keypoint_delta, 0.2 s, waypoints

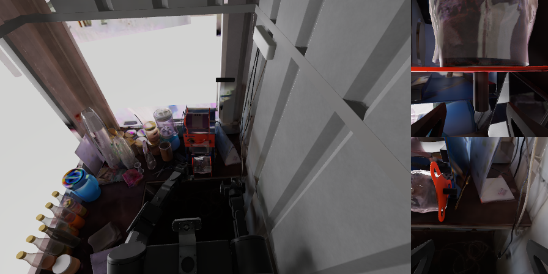R 130 1041 557, -7 38 92, 100 -2 8, 99. L -158 1110 710, 40 33 86, 2 93 -37, 63. Camera 1188, -2 75 67, 100 3 0

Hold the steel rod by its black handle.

L505509510500478509501525492
